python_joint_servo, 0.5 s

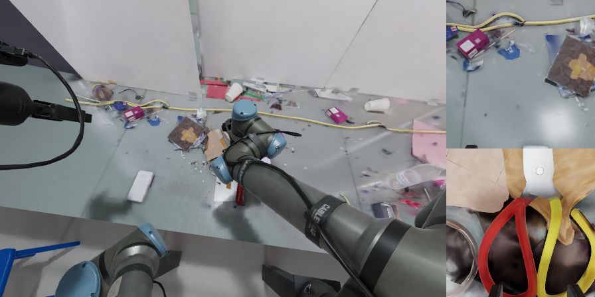R joints -44 -113 -102 -57 91 16, 497 -21 74, 0 -1 -100, 49 -87 0, 50. L joints -46 -53 -109 -85 72 41, 374 407 439, 51 2 -86, -1 -100 -3, 88. Camera 150 0 764, 49 6 -87, 13 -99 0
right.servo_j([-0.772, -1.965, -1.776, -0.995, 1.592, 0.284])
right.gripper.move(0.050)
left.servo_j([-0.804, -0.922, -1.908, -1.478, 1.250, 0.719])
left.gripper.move(0.088)

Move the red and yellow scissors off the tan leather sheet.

right.servo_j([-0.779, -2.015, -1.787, -0.936, 1.591, 0.271])
